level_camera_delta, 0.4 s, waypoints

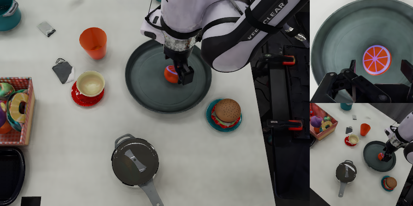R 57 776 402, 0 100 0, 41 0 -91, 82. Camera 831, 0 93 36, 100 0 0

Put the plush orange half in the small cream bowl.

R499518499500501500500
